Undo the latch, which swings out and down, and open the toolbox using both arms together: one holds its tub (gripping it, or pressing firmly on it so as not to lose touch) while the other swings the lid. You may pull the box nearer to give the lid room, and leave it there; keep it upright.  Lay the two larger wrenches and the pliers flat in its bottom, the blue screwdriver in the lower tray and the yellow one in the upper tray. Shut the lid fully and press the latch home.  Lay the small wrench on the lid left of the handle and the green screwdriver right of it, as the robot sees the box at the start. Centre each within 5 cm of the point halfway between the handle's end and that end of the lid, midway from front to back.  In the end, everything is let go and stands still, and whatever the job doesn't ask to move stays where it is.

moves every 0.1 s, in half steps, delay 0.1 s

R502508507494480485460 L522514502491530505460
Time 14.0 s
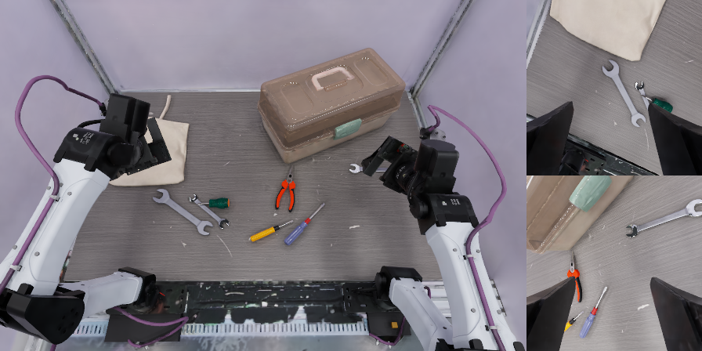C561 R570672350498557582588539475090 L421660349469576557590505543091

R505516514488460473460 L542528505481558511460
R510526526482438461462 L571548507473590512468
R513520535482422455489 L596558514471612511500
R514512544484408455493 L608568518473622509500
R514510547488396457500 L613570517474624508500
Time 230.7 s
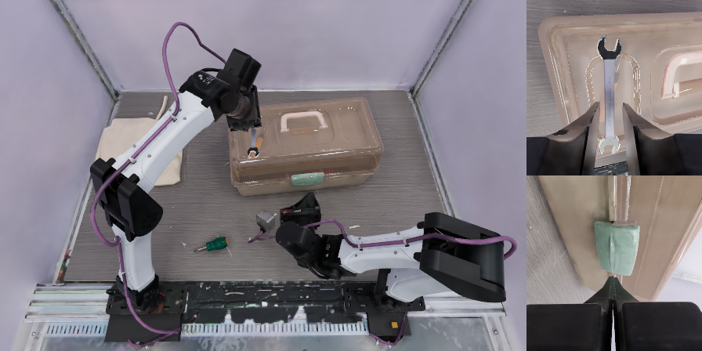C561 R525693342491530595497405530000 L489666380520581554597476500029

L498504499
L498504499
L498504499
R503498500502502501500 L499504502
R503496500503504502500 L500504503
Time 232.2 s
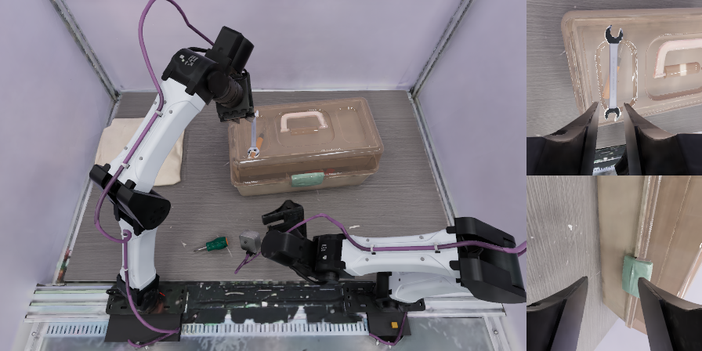C561 R508693327466558574491420559061 L483653376517584551598479501030

R382532431410480498500 L386486429480494500500
R380530432410482498500 L379476418482494496500
R385524439410482501500 L365486403481494498500
R390518440412482502500 L356496395480492500500
R399514444415482505500 L352506390482490501500
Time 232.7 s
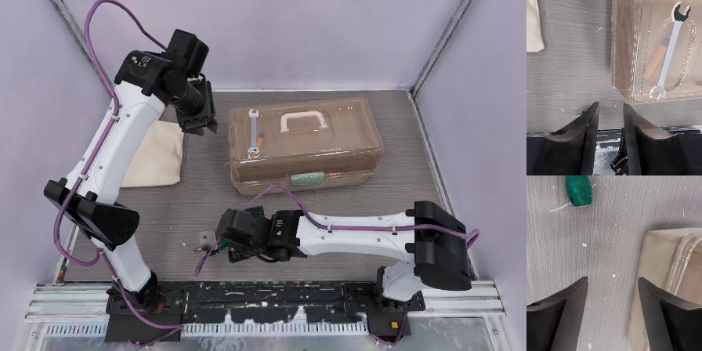C561 R483696318457583536483454587061 L460652365511589543598483512030

R404510448421482507500 L352510390483490502500
R413512452427482509500 L354512391488488506500
R420514456431482510500 L354512394493488509500
R434522471449486511500 L355514397496488512500
R444528484463490512500 L353516399499488514500
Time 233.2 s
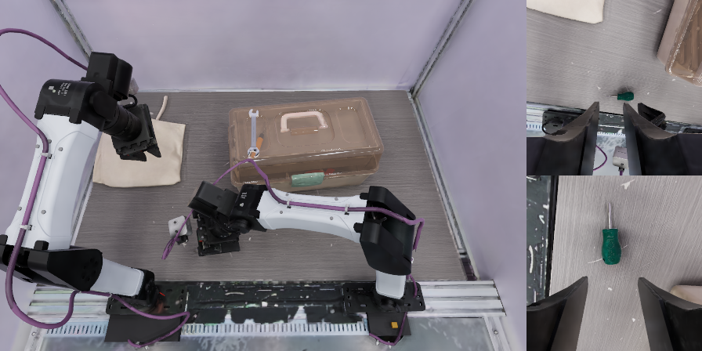C561 R464698313450586498476488596061 L428652347500592539596489527030

R471524495478496506500 L364516407499488514500
R484512505489500501500 L378518415500490513500
R487498507493502502500 L401518428500492510500
R489494507493502502500 L414520438499494507500
R489494507493502502500 L430518450502496504500
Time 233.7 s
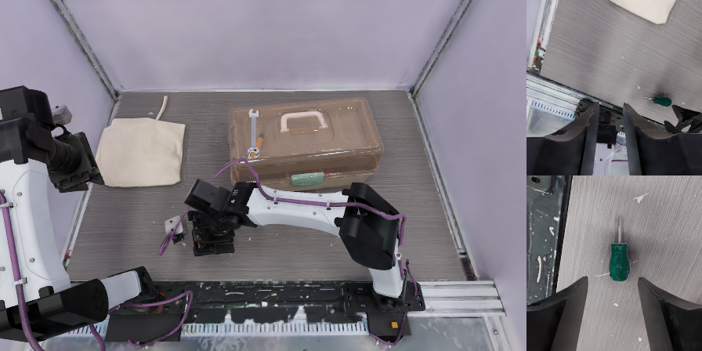C561 R462703311450586489474497597061 L400653330483591539590499543030

R489494507493502502500 L438516459505498504500
R488494506493502502500 L452514470506500502500
R488494506493502502500 L463512479507500501500
R491496505494502501500 L481512492507502498500
L494512501506502495500
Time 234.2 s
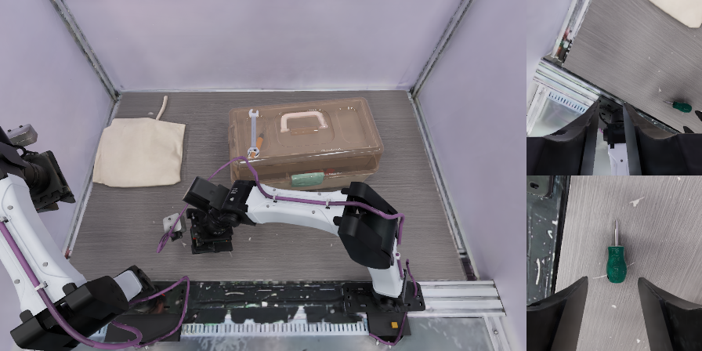C561 R460702313448585489475497597061 L387654320475590536586503551030

R504502495 L504512508506504495500
R505504494 L505510509506504495500
R504502495 L505510509506502495500
L505510509506502495500
L505510509506502495500
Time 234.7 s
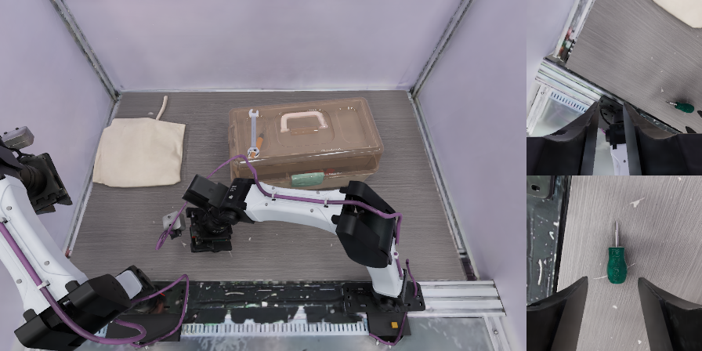C561 R460702312449585487475500597061 L386654319476590536586503551030

L504508508505502496500
L502504507
L502502504
hold
hold
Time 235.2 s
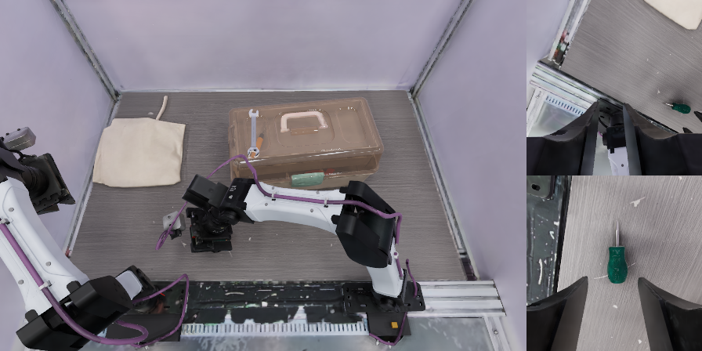C561 R460702312449585487475500597061 L387655320478589539587500550030

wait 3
R494522511504500505500
R488542519504500508500
R488564519504500508500
R497584513
R509584507
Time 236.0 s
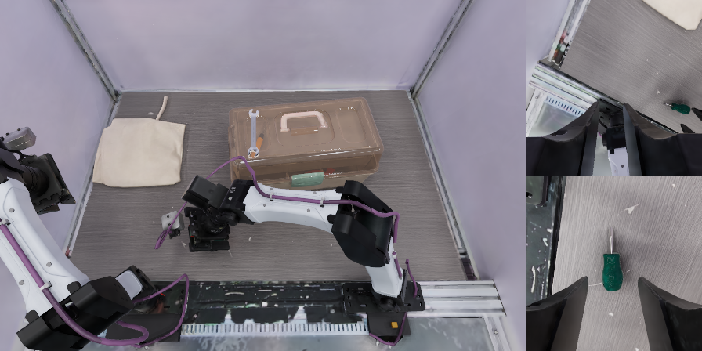C561 R458705314446584488476498597061 L387655320478589539587500550030

R512572501501498498500
R512552501
R510542503502498501500
R513542503
R513544503
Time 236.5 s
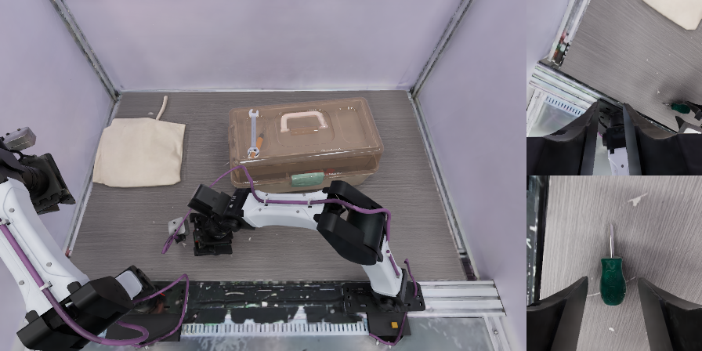C561 R459715314447584488476499597061 L387655320478589539587500550030

R517538501500498497500
R518532499
R518524499
R518522499
R517520498
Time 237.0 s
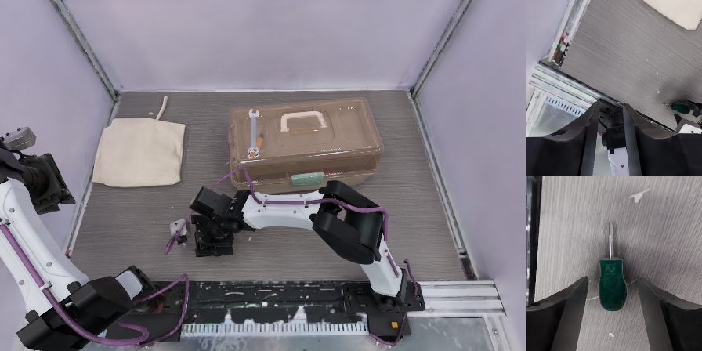C561 R459718314448584488477499597061 L387655320478589539587500550030

R516520499
R516518499
R516518499
R514516498
R506506499
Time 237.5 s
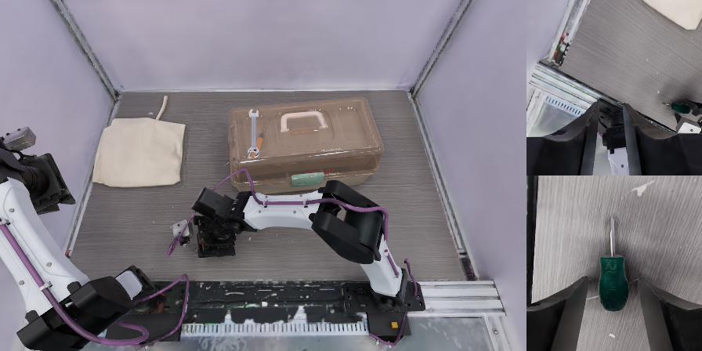C561 R461720314449585488476499597061 L387655320478589539587500550030

hold
R498498499500498500460
R501498498500500500460
R501498498498500499460
R501498498498500499467
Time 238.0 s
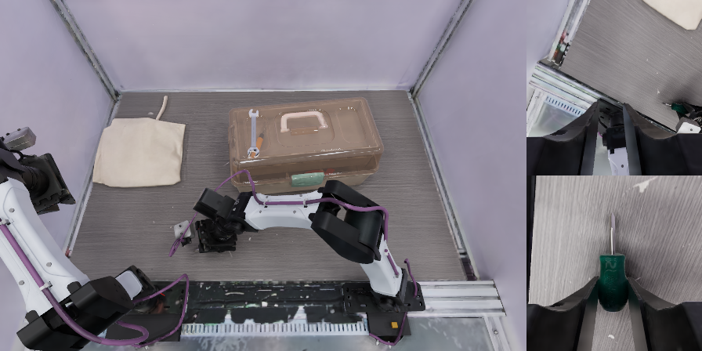C561 R461720314448585488475499597034 L387655320478589539587500550030

R501498498498500499467
R501498498498500499467
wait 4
R511470496499500494490
R521442493497502490490
R542402498493506487490
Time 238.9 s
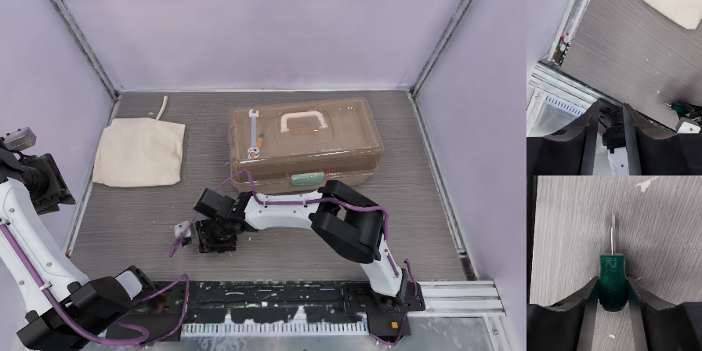C561 R462720314450585487475500597034 L387655320478589539587500550030

R554364506490512490490
R573332526487522497490
R593320540485530503490
R615332544481538505490
R629350542479540504490
